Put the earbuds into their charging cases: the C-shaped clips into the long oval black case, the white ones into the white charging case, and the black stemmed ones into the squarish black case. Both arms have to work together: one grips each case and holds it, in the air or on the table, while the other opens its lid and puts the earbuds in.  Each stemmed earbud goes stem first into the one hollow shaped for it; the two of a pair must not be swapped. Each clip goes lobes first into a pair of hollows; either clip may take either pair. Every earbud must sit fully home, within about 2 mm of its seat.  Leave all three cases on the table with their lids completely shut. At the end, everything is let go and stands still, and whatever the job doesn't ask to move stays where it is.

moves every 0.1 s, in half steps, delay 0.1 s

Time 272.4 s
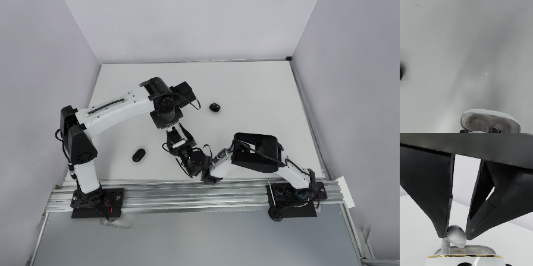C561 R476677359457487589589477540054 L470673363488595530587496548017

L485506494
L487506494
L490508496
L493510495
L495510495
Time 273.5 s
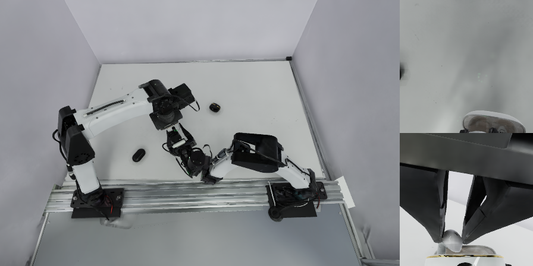C561 R476677359457487589589477540054 L470673363488594531587495549017

L501498484
L500500488
L499502492
L501504492
L503506492
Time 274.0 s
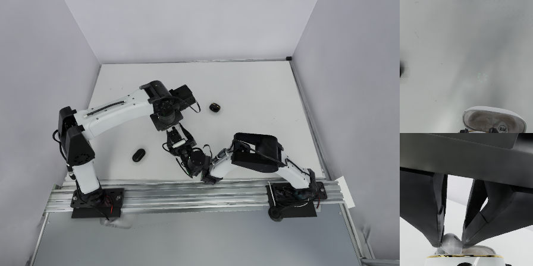C561 R476677359457487589589478540054 L470673362489594531587495549017

L503506492
L503506492
L503506494
L503506494
L503506494
L503506494
L503506496
L503506496
L500504498
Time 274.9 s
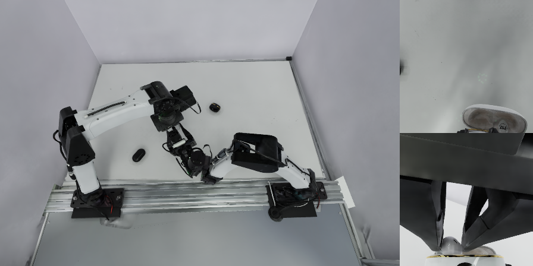C561 R476677359457487589589478540054 L471674361488594531587495549017

hold
hold
hold
L498502500500500500514
L500502500500500500508
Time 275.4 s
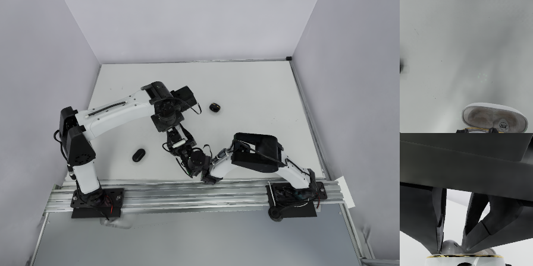C561 R476677359457487589589478540054 L471674361488595530587495549018

L500502500500500500505
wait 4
L500498500
L500494500
L501482496
L503470494502502500500
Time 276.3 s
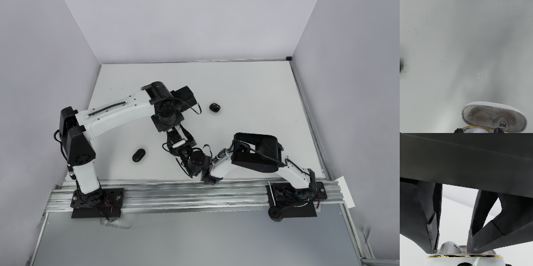C561 R476677359457487589589477540054 L471674361489595530587495549024

L504454488502508500500
L503444482502514500500
L498438475504526503500
L494430473504536503500
L491422470506546501500
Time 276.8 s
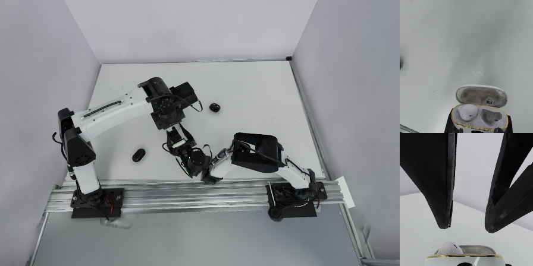C561 R476677359457487589589477540054 L473666359492594532590494542024

L491408470511552498500
R501498506502496502490 L487402468513558496500
R500496512502494502490 L487402466513560496500
R500494526503484505490 L487410466514560498500
R504492541503478505490 L487414468514560498500
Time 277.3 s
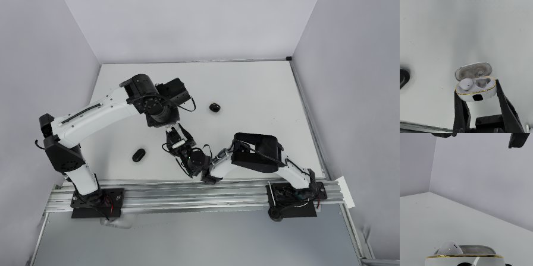C561 R474677359454487588587477543054 L472652353504593537599491513024

R513490561503470507490 L493426468514560502500
R518484568503462509490 L499436471515560505500
R518478562502454511490 L512454478513560508500
R518476550500446512490 L521474481512560512500
R523482536498442510490 L534490489510560516500
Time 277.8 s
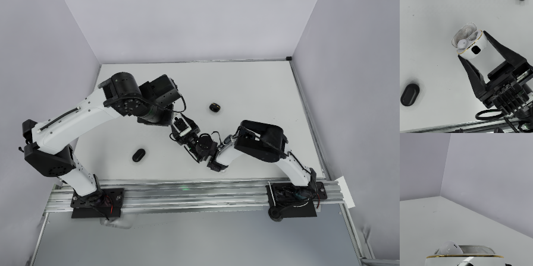C561 R478677373439486578579477558054 L473644348513591540598495480024

R528486525496440510490 L544504493509558518500
R534488514494440509490 L554516494509558520500
R542488505492440509490 L559524495507558521500
R548490493491440507490 L561524496507558519500
R553488486491442507490 L563520498508558515500
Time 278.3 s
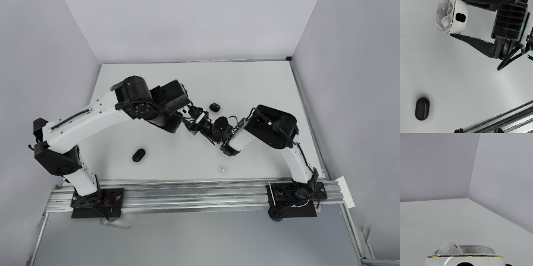C561 R486679381418490557558483580054 L480649347512592537586509450024

R550486480491448507490 L561520496508558515500
R547488475493454507490 L562520494508560515500
R535488471495464507490 L564522492508560513500
R526488474495472505490 L564526490508560513500
R518484479499482506490 L562526490508558513504
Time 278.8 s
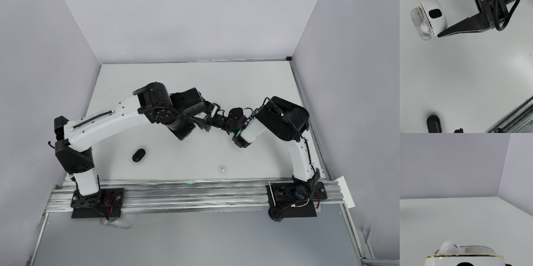C561 R493680380407492535536489593054 L489655345511593534564520425024

R512482486501490506490 L564526490508558513500
R511484494501496506490 L562526490508558513500
R512486498 L561528487506560513500
R514488500 L559530487506560513500
R514488502 L559530485506560513500
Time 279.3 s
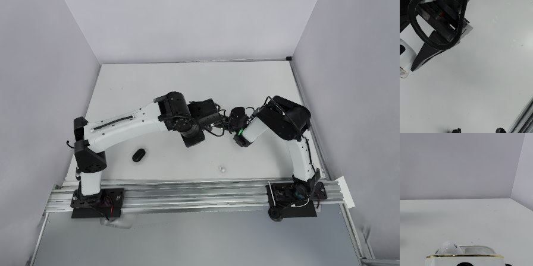C561 R493679378405492530531490595054 L498663342510594532533527410027

R514488504 L559532483506560511500
R510488504 L557534483504560511500
R504492503 L558534481504560511500
L558534481504560511500
L556536479504560511500
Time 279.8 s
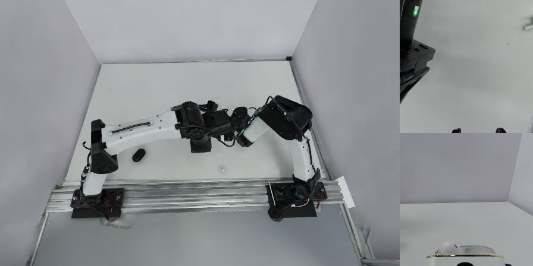C561 R495677378406489531532490594054 L506672339509595530499530405027

R500504500 L554538476504560511500
R500504502 L552538476504560511500
R500504500 L552538478504560511500
R500504500 L552540476504560511500
R500504502 L550542476502560511500
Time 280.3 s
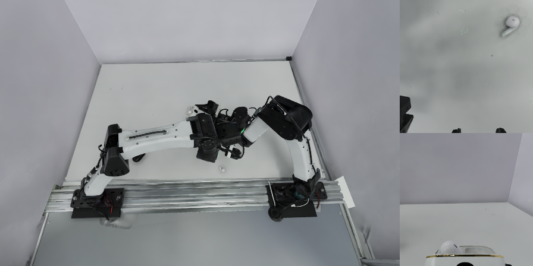C561 R495677378406489531532490594054 L513681334508596528465529411027

R500504500 L549544473502560511500
R500504502 L547544473502560511500
R500504502 L545544471502560511500
L545544471502560511500
L536528477501546506500
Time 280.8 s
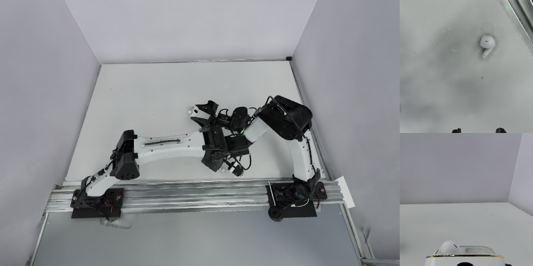C561 R495677378406489531532490594054 L519691330506596527435524428027

L531524481501542504500
L529520482499538504500
L529520482500536502500
L525520486500530502500
L521520485500526502500
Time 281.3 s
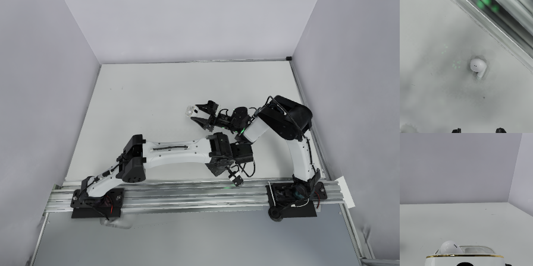C561 R495677378406489531532490594054 L522697327506596526421521442027

L518514487500524502500
L518516487500522502500
L519516485498522502500
L518512487498518500500
L518508489498518500500
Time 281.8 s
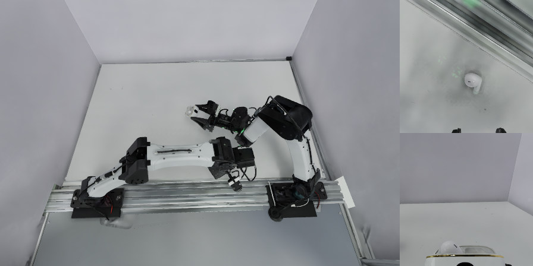C561 R495677378406489531532491594054 L523700325505597525415517451027

L518508489498516498500
L516504490498514498500
L513502492498510498500
L511502494498508498500
L511502494498506498500
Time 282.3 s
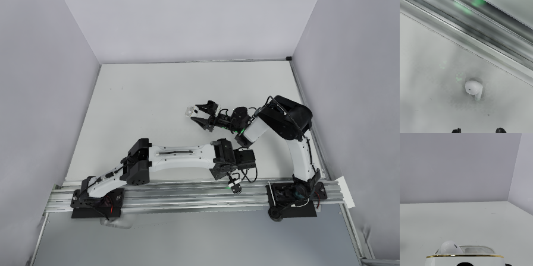C561 R495677378406489531532491594054 L524701325506597525412517455027

L511502494498506498500
L511500494498506498500
L509500495
L507498495
L504498499
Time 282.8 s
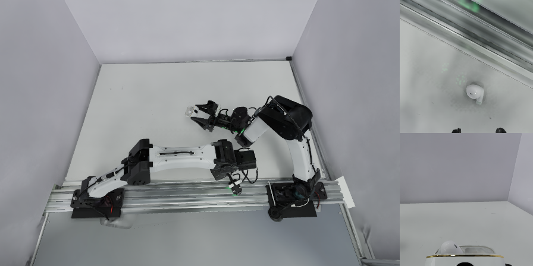C561 R495677378406489531532491594054 L525701324507597524411517457027

hold
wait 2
L499504504
L499510508500498500500
L500526512
L498542514
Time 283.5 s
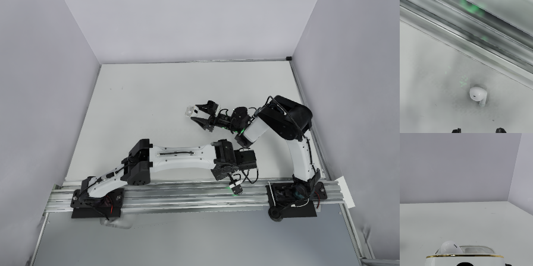C561 R495677378406489531532491594054 L526701324509597524411519458028

L496554512500498502500
L494560513
L495554515
L495542515
L491536517
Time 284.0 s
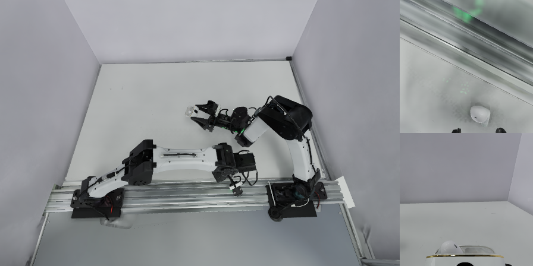C561 R495677378406489531532491594054 L527708324510597524411519458028

L489534517499496504500
L489534517499496506500
L487536516499496506500
L487534516499496506500
L487528516499496504500
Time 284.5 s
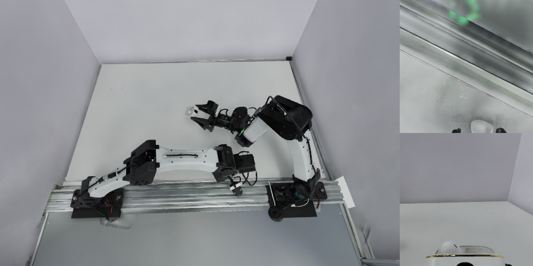C561 R495677378406489531532491594054 L528712325510597524411519458028

L487524516
L486522514499496506500
L484520512499496506500
L484518512499498506500
L484516512499498506500
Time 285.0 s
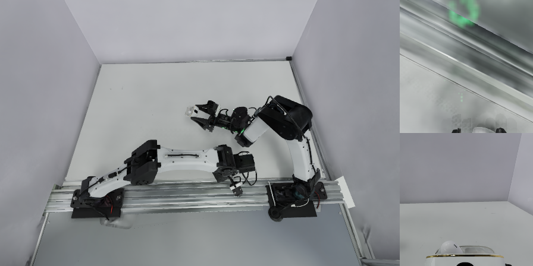C561 R495677378406489531532491594054 L528713325510597524412520458028

L484514512499496506500
L486514512499496506500
L489510506
L490508500
L492506497
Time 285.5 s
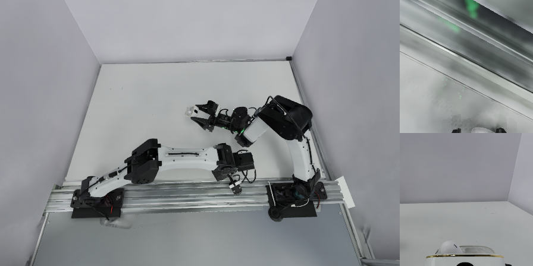C561 R495677378406489531532491594054 L527714327508597524412518457028

L496502497
hold
hold
L500498498500500500483
L500498498500500500483
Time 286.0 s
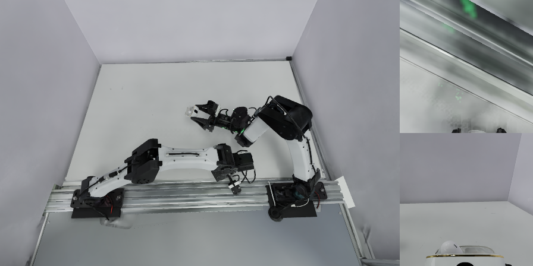C561 R495677378406489531532491594054 L527715327508597524412518457023

L500498498500500500488
L500498498500500500493
L500498498500500500493
L500498498500500500493
L500492498
L502486498
L502468502500498498490
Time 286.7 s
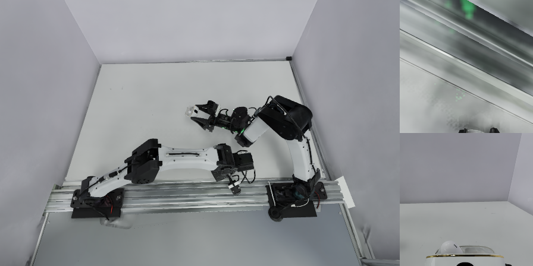C561 R495677378406489531532491594054 L526715327507597524412517457018

L499448504501496496490
R490502500 L494424511501488492490
R481502503502500498490 L489404518500480488490
R479504503 L491400519500480486490
R464514508503502496490 L487376528502474478490
